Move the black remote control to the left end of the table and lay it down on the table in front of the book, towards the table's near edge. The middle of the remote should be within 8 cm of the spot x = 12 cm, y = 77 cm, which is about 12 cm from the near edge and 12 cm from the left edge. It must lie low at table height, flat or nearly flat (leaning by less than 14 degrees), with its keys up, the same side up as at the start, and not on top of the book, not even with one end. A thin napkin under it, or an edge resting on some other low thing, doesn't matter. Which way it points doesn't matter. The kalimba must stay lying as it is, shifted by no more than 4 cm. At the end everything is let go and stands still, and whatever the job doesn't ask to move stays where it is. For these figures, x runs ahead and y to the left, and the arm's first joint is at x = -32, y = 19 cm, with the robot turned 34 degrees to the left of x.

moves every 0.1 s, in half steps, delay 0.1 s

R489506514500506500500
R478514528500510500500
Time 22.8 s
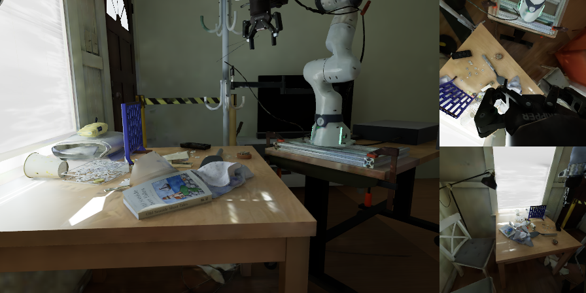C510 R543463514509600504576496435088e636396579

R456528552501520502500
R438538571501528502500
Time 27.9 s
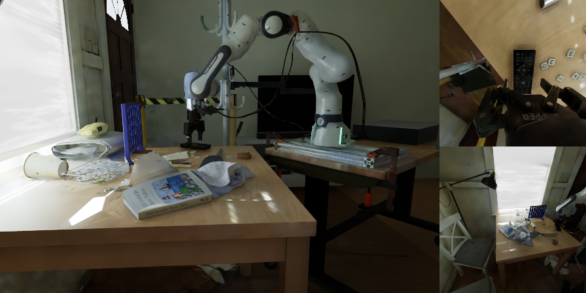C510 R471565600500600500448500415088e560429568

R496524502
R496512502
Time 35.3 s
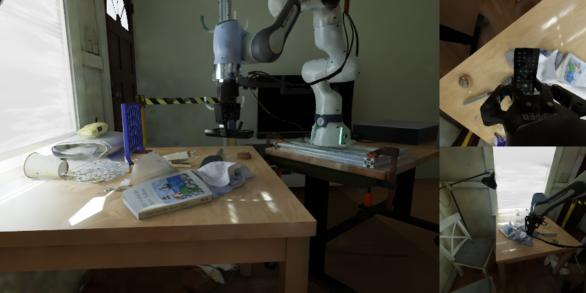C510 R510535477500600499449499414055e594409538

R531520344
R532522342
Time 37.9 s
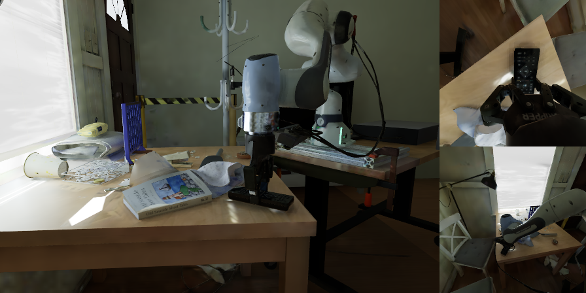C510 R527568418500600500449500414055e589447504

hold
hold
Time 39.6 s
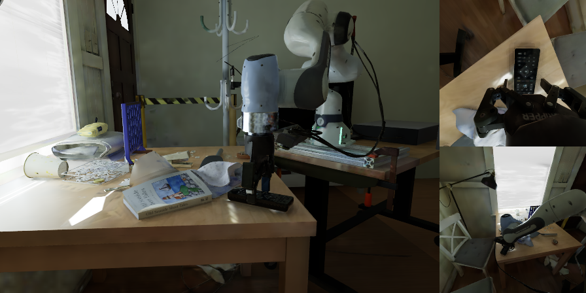C510 R527568418500600500449500414089e588447504

hold
R500464500
R500428500
R501380502
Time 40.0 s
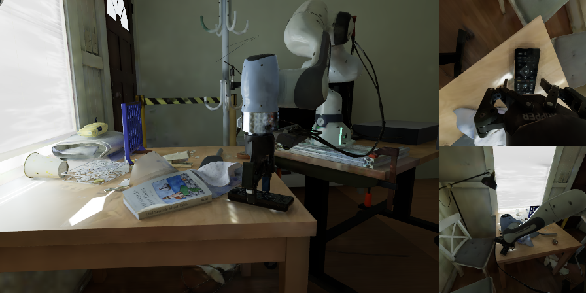C510 R527567418500600500449500414089e589446505

R500344504
R502370508
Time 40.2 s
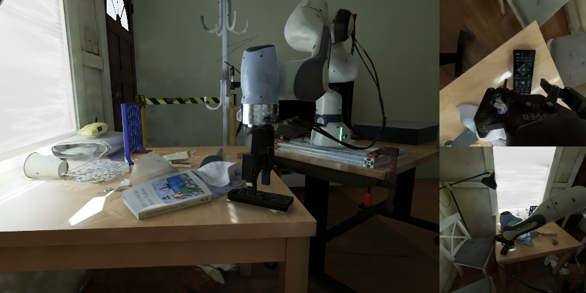C510 R526558417501600500449500414089e589442506

R501414513
R502464514
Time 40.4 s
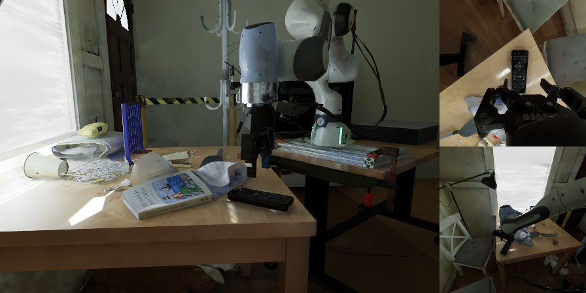C510 R526547416501600499449500414089e590439508

R504498518
R502508519
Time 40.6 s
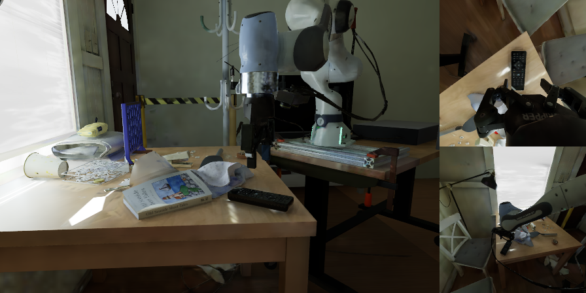C510 R526546416502600499449500414089e591437508

R500506515
R500500509
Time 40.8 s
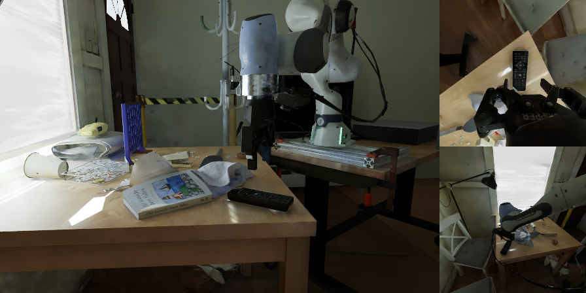C510 R527548418502600500448501414089e591437508

R497494504
R496492502
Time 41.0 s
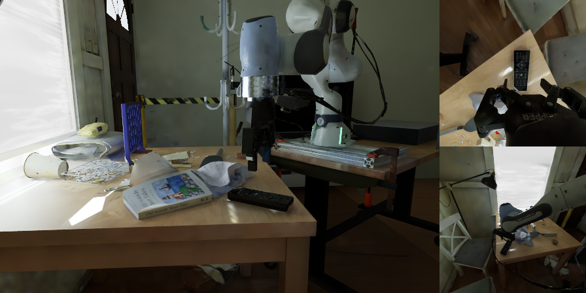C510 R527548418501600501449501414089e591437508

R498492501
R498494501
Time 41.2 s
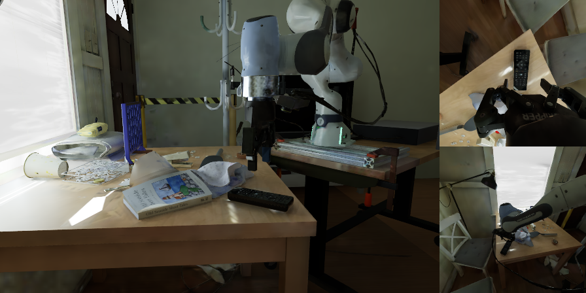C510 R527548418501600501449501414089e591437508

hold
hold
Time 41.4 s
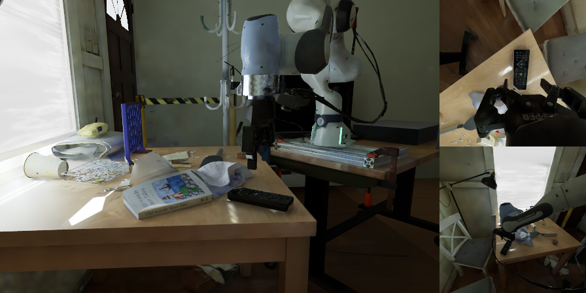C510 R527547418500600500449500414089e591436508

hold
hold
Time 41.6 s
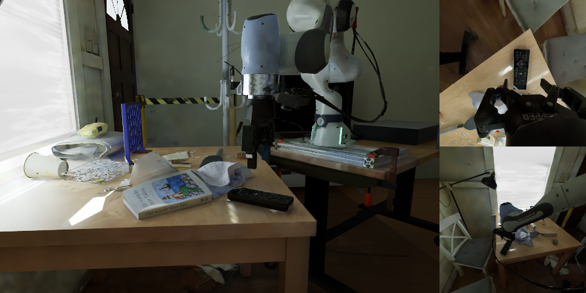C510 R527547418500600500449500414089e592436509

hold
hold
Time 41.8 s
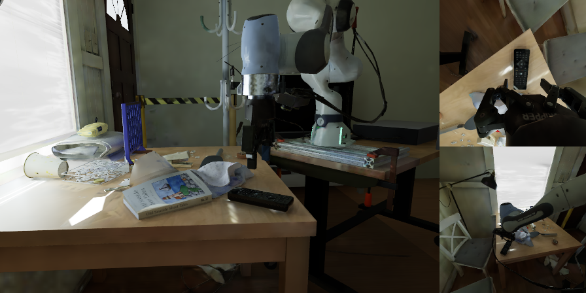C510 R527547418500600500449500414089e592436509

hold
hold
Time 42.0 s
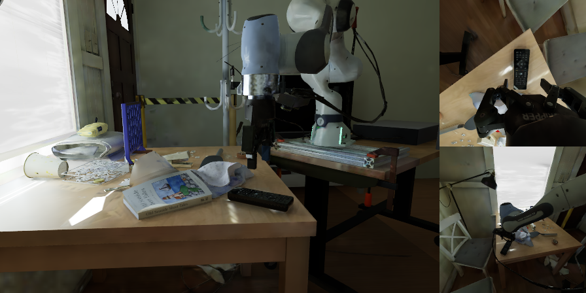C510 R527547418500600500449500414089e592436509

hold
hold
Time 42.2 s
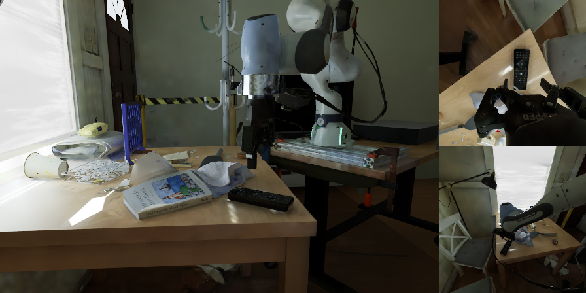C510 R527547418500600500449500414089e592436509

hold
hold
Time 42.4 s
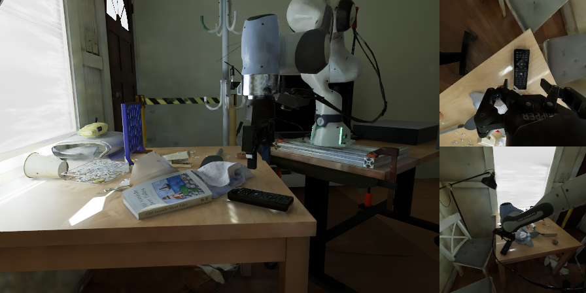C510 R527547418500600500449500414089e592436509

hold
hold
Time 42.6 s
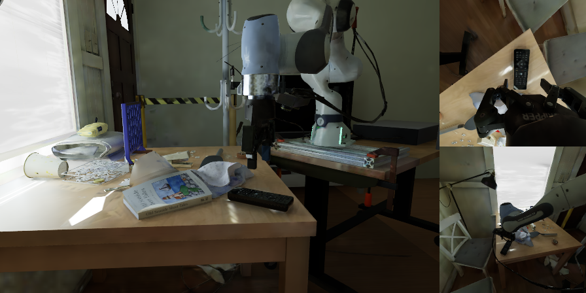C510 R527547418500600500449500414089e592436509

hold
hold
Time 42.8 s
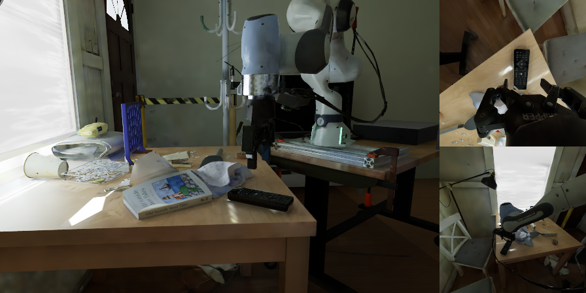C510 R527547418500600500449500414089e592436509

done
